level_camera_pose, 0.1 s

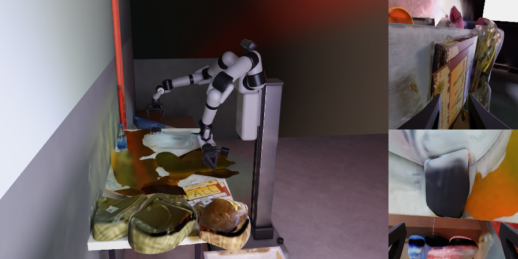R -263 716 2208, -5 100 -1, -98 -5 -21, 89. L 98 760 1540, 24 43 -87, 12 -90 -41, 25. Camera 840, 0 34 94, 100 0 0
R434679802495600499402495479089 L525690635524543413512410459025

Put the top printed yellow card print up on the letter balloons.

R434679802495600499402495479090 L524696631525542413511409459027
